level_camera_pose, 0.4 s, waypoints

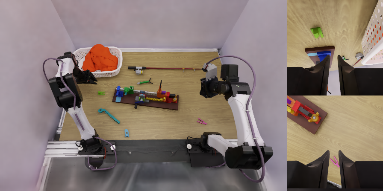R 321 727 435, -29 77 57, 90 1 44, 18. L -313 850 578, 28 95 13, 4 -15 99, 16. Camera 938, 0 87 49, 100 -1 0
R580682359471577557590501544018 L422713394528595513504485599016

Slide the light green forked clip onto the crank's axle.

R580682359471577558590501544018 L421718387528596499500500600017
